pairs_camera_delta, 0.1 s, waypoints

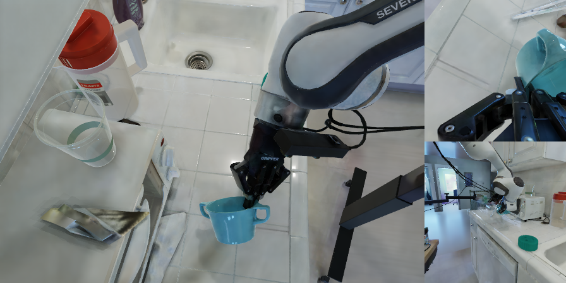R 75 123 530, -23 93 29, -86 -6 -50, 5. Camera 824, 0 -46 -89

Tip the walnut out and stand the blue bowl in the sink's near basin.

position x=-20 y=+1 z=+2 rotation rx=-6.7 ry=+11.5 rz=+8.1 grip=-5
